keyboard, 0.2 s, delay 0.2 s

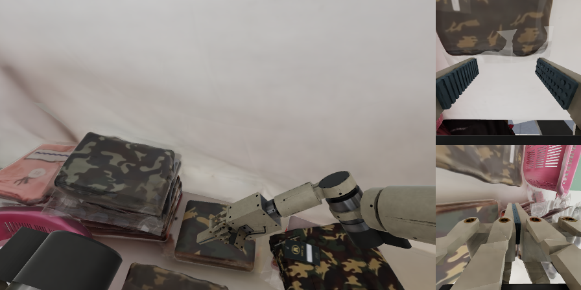R -34 468 262, -76 64 5, -64 -77 5, 0. L -113 485 21, 4 99 14, 96 0 -27, 68. Base. Camera 627, 0 60 80, 100 0 0

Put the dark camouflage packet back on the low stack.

B -1 -1 1.1
